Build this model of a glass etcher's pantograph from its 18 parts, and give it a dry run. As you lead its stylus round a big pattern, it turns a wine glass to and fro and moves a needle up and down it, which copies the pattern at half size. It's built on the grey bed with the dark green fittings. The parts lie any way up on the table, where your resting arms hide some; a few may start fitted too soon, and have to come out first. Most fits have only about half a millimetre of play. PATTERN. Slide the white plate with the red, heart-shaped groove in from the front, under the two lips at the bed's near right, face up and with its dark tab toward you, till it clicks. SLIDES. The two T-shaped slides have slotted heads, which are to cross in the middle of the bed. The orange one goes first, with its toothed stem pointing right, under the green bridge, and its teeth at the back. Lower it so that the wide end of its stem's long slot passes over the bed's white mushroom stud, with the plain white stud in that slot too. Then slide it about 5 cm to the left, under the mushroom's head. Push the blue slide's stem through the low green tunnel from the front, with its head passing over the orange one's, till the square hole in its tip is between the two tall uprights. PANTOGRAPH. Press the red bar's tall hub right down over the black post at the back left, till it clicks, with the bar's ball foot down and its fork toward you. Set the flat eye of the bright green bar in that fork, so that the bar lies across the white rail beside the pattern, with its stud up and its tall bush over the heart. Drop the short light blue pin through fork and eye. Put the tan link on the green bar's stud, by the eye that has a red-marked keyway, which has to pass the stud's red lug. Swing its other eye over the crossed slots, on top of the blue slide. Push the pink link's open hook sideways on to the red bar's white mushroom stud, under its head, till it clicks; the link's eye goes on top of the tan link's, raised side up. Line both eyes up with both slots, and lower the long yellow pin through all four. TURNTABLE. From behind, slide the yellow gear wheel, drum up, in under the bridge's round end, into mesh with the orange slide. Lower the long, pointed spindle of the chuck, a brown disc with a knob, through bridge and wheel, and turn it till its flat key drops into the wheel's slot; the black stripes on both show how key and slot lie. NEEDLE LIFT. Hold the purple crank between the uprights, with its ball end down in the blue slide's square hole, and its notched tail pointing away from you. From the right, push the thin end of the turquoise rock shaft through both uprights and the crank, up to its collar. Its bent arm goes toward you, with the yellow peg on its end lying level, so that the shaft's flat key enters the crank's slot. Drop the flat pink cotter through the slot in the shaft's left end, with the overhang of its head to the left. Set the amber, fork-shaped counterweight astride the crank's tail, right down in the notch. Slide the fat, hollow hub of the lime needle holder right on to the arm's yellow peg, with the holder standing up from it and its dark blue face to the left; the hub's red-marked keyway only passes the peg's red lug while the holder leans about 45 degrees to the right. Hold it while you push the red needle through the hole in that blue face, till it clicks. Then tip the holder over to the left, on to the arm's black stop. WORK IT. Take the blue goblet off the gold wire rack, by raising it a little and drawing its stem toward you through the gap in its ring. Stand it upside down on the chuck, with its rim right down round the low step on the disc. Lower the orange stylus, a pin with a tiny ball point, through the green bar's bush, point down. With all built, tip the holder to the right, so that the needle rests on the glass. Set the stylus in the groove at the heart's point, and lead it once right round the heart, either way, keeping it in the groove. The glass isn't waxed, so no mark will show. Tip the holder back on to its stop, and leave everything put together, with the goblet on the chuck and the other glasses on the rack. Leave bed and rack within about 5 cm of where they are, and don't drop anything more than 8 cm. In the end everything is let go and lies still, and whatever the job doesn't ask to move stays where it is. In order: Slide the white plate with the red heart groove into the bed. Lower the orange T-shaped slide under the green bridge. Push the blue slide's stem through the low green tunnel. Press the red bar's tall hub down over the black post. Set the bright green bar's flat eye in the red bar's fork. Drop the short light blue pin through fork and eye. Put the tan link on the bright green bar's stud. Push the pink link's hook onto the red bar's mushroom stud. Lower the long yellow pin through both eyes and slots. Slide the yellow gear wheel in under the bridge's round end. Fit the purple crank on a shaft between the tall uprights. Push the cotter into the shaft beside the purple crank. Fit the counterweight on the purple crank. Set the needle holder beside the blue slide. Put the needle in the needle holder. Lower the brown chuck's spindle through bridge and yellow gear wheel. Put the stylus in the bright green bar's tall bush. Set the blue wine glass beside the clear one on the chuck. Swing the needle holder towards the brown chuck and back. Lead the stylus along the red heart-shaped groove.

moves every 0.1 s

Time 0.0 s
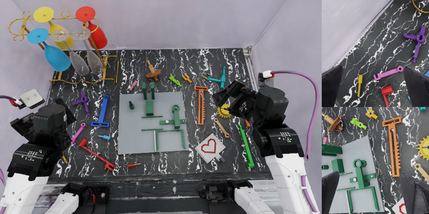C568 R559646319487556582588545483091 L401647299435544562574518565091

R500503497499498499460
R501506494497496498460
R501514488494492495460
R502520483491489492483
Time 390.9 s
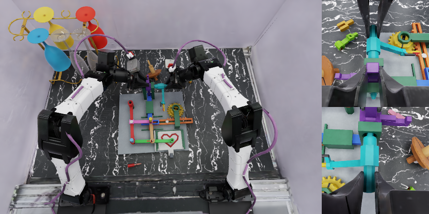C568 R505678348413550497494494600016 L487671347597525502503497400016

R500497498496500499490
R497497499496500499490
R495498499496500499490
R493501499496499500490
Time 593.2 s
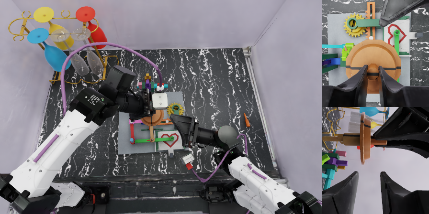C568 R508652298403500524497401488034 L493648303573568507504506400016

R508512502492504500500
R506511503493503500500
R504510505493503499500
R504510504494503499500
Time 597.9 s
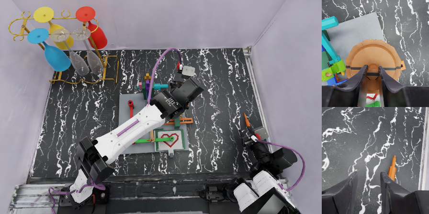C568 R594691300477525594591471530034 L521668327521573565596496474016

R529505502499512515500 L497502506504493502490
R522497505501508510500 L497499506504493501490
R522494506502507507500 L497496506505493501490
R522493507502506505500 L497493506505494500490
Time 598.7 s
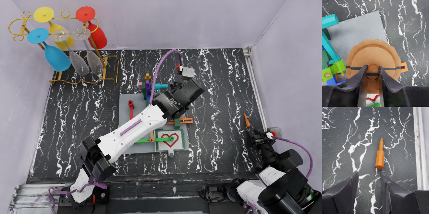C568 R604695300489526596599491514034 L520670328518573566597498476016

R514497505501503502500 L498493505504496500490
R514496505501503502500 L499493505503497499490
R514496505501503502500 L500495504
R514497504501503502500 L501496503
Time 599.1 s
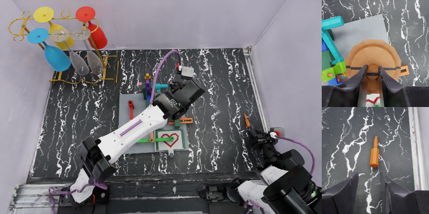C568 R607696301492526596599495510034 L520669328515572568598499480016

R511497504501502502500 L502496502
R509495504 L502498501
R506494505 L501499501
R505493505
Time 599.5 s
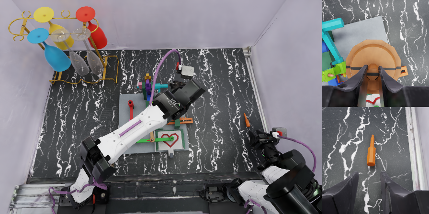C568 R609697301494526596600497507034 L520668329515571569598498480016

R505494504
R505494504
R503495504
R501498502
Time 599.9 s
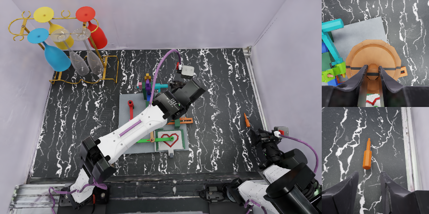C568 R610695302494525597600495507034 L520668329516571569598498480016

hold
R498501500
L499502499
L500502499
L500502498
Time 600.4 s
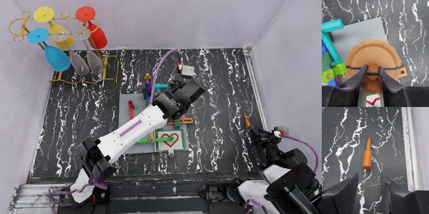C568 R610695302494525597600496508034 L520668329516571569598498480016

L500502498
L500502499
L499502499
hold
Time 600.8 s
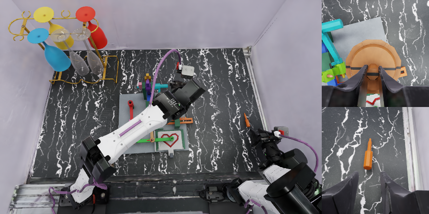C568 R610695302493525597600496508034 L520668329516571569598497480016

hold
L502501500501500500490
L503501502502500499490
L503503503
L502506503
L501507502
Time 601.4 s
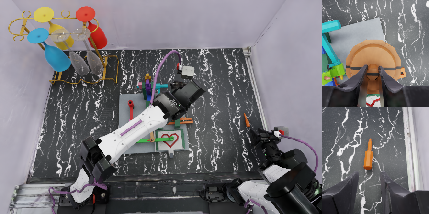C568 R610695302493525597600496508034 L521669329517570569598497480016

L500508502
L500507501
L500506501
L500504502
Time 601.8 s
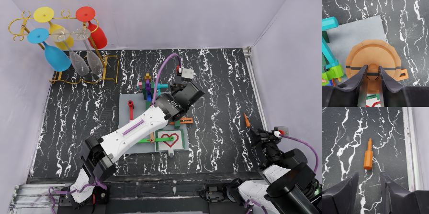C568 R610695302493525597600496508034 L521673329516571569598497480016

L500503502
L500501502
L500501502
L500500501
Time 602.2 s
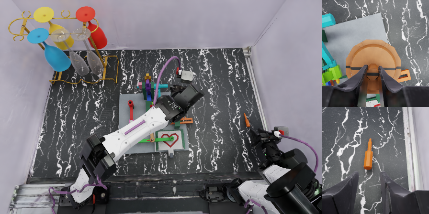C568 R610695302493525597600496508034 L521677329516571568598498480016

L499500501501500499490
L499497501
L498495500
L498497499501500500490
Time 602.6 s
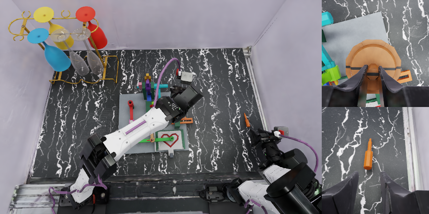C568 R610695302493525597600496508034 L521679329516571568598498480016

L498497498
L498495499
L498495499
L498495500
L498494500
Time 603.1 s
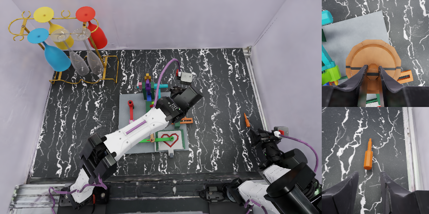C568 R610695302493525597600496508034 L520679329515572568598498480016

L498494500
L498494500
L498494500
L498493500
L499492500
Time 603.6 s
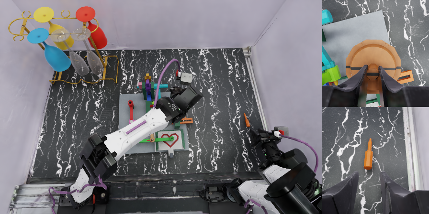C568 R610695302493525597600496508034 L520679329515572568598498480016

L499493500
L499494500
L499497500
hold
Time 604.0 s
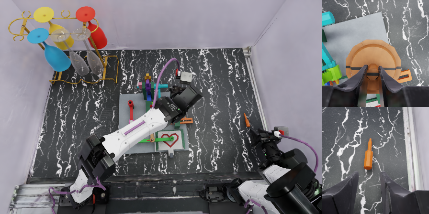C568 R610695302493525597600496508034 L520678329516571569598498480016

hold
hold
L499501500500500500506
L500502501
L500503501
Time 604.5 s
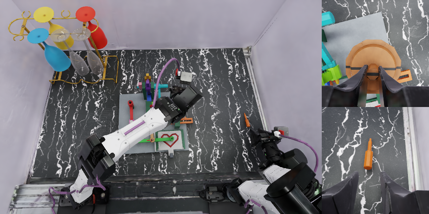C568 R610695302493525597600496508034 L520678329516571569598498480016

L500505500
L500506500
L500507500
L501506501
L501505501
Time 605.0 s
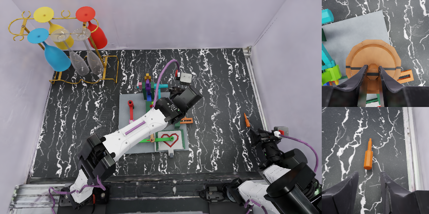C568 R610695302493525597600496508034 L520679329516571568598498480016

L502506501
L502506501
L502506501
L501507501
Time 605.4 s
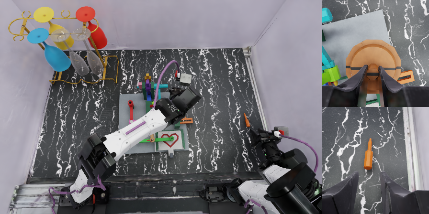C568 R610695302493525597600496508034 L520681329516571568598498480016

L501507501
L501508501
L501507500
L500507499
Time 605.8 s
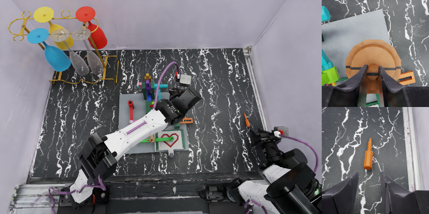C568 R610695302493525597600496508034 L520682329516571569598498480016

L500505499
L500504500
L500502500
hold
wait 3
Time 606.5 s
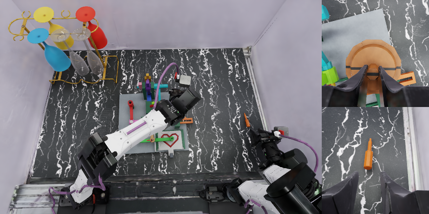C568 R610695302493525597600496508034 L520683329516571569598498480016

hold
hold
hold
hold
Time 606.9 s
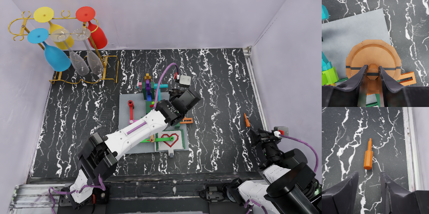C568 R610695302493525597600496508034 L520683329516571569598498480016

L500500500500500501520
L500500500500500501520
L500500500500500501517
hold
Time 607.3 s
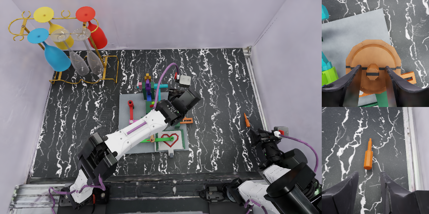C568 R610695302493525597600496508034 L520683329516571569598498480035

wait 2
L499497499
L499493497500500499500
L498487494501501498500
L498480492502501497500
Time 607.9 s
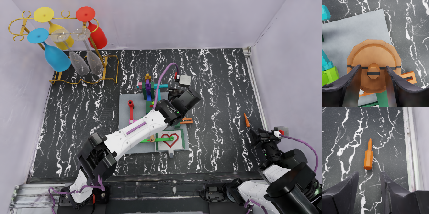C568 R610695302493525597600496508034 L520682329516570569598497480036

L498476490503501497500
L499478489503501498500
L498478491507499499500
L496479493510498501500
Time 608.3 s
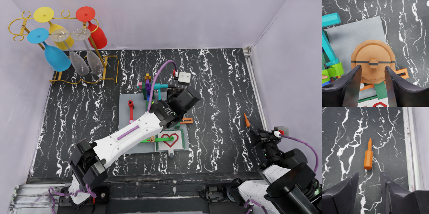C568 R610695302493525597600496508034 L519672327519566573598495479036

L488474497514496501500
L483466502517495500500
L480464506517495499500
R505496503502503498500 L475463509517495498500
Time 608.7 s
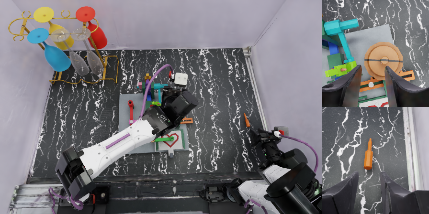C568 R610695302493525597600496508034 L513663326515555582598499482036

R511492505503506496500 L472467511516495498500
R516487508504508495500 L466473512514495499500
R515488506504508495500 L475481512511496499500
R509491507504506496500 L472483514510496499500
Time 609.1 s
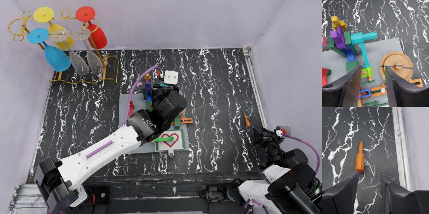C568 R614694303500523597600493502034 L504653327513545589599501486036

R504494508503504498500 L470484514509497499500
R501496508502503499500 L464485513509498500500
R500496506502502499500 L472487511507498500500
R500497506502502499500 L472485512508499499500
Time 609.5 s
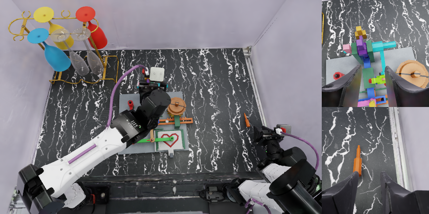C568 R614693305502522597600492500034 L493648329509538592599502489036

R500498507502502499500 L472486511508499499500
R498499508 L465490511507499500500
R499497507502502499500 L474492511506500499500
R500496507502502499500 L476490511506502498500
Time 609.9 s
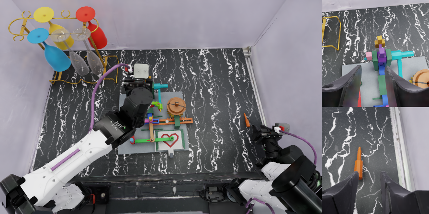C568 R613694306502522597600493499034 L481643331504531595600503494036

R500496507502503499500 L477491510506503499500
R499497508502502499500 L470493511506503500500
R499497506502502499500 L477495510505503499500
R499498506502502499500 L478493510505503499500
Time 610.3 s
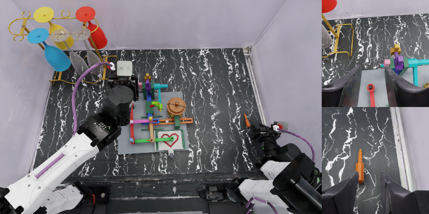C568 R613695308503522597600493499034 L470639333502526597600504497036

R499498507 L479493511505504499500
R497498508502501500500 L472495512505504499500
R498497506 L478498511504504499500
R498496506 L479496510505504499500
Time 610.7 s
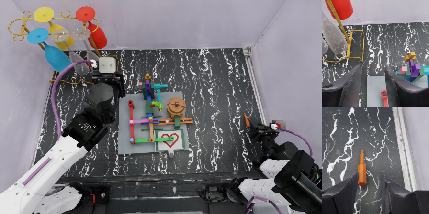C568 R612696309503523597600495498034 L458635335499521598600504500036

R497497507502500499500 L480495511506505499500
R494499509 L473496512506505500500
R496498507 L479497511505505500500
R498496507502500499500 L480494511506505500500
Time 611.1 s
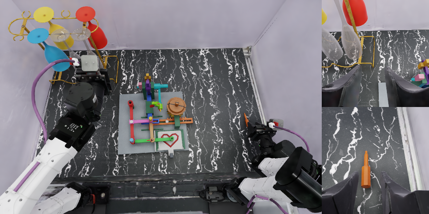C568 R610697311501524597600495500034 L447632337497516599600504502036

R499494506503500498500 L480494512506506499500
R498493507503499498500 L473496513506506500500
R499493506503499498500 L479499512505505500500
R500493506503499498500 L481497511506506500500
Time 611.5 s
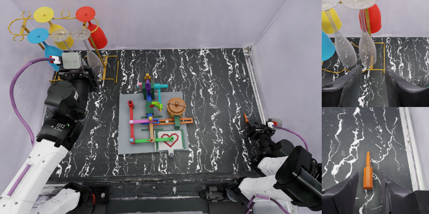C568 R609697311500524597600496501034 L436630339495512599600504505036

R502494506503500497500 L481497512507507500500
R502494506503500497500 L474496514508507500500
R502494505503500498500 L479497512506505500500
R502495506503500498500 L481496512507506500500
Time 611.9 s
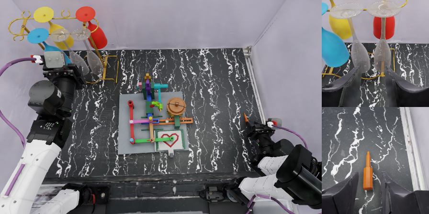C568 R609698312500524597600496501034 L424628341493507600600504507036

R502496506503500498500 L480496512508507500500
R502498506503500498500 L473496514509507500500
R501496506503500498500 L477499512508505500500
R501495506503500498500 L481500513509506500500
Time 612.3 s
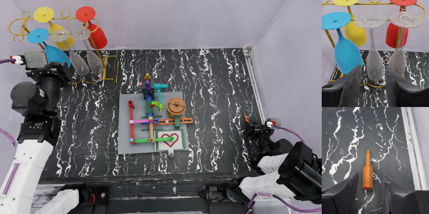C568 R609700312499524597600496501034 L413625342491499600600504509036

R502495507503500498500 L480505515509507501500
R502497507 L471508518510506501500
R502497506 L476509516507505500500
R501497506502500499500 L479511516510505500500
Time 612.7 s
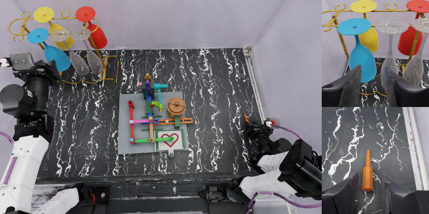C568 R609701313499525597600497502034 L402625344489492599599504511036

R502496506 L481512515513505500500
R502498506 L478514515515505500500
R501501506501500499500 L479521513515503499500
R500501506 L488518510516504499500
